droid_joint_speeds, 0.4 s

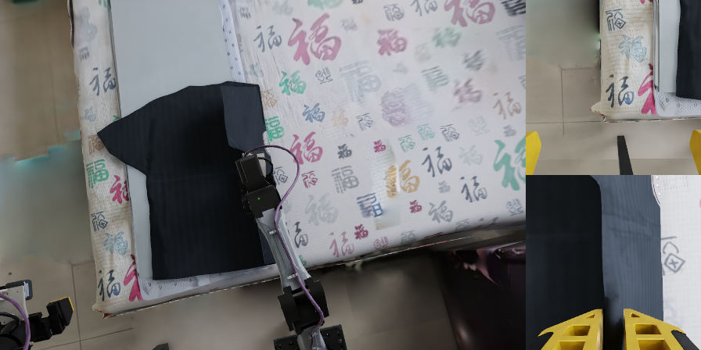R joints 9 122 107 -53 5 12, 499 -216 142, 39 -3 -92, -7 -100 0, 9. L joints 13 78 97 -84 6 11, 276 322 326, 45 -1 -89, 0 -100 1, 93. Camera 285 -187 1200, 21 -5 -98, -20 -98 1

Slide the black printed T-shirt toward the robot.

[-0.18, -0.10, -0.11, 0.08, -0.36, -0.07, 1.00, 0.00, 0.00, 0.00, 0.00, 0.00, 0.00, 0.00]
